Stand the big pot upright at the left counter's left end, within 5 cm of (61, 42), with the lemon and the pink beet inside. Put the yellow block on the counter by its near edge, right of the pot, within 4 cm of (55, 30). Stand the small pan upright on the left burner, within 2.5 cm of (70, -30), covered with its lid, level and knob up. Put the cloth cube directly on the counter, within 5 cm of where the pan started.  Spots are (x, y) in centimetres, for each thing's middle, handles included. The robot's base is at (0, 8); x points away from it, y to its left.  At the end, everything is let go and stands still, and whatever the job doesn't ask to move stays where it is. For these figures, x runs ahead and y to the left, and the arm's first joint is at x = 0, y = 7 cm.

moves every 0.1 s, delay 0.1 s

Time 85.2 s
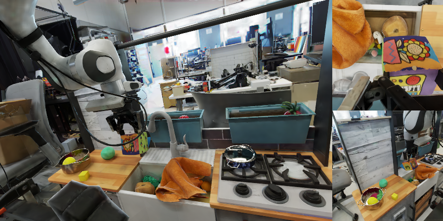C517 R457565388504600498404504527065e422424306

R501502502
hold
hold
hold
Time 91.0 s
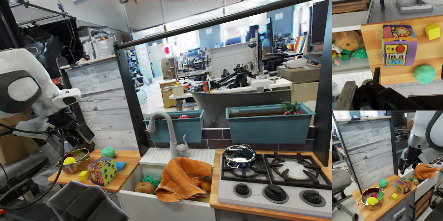C517 R416561379508596528408496539089e400411299

R501502501
R501503501
R501502502
R501502502
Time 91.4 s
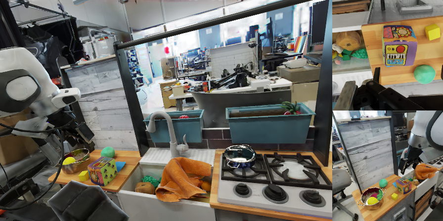C517 R416561379508596528408496539089e400411299

R501502502
R501502502
R501502502
R501502502
R501502502
R501502502
R501502502
R501502502
R501502502
R501501502
hold
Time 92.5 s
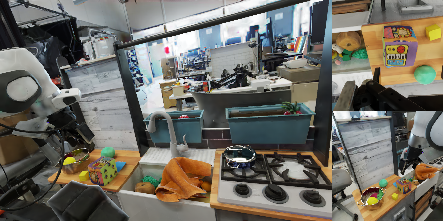C517 R417561379508596528408496539089e400411299

hold
hold
hold
hold
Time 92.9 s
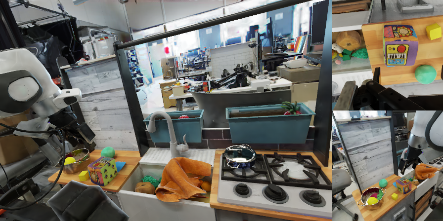C517 R417561379508596528408496539089e400411299

done
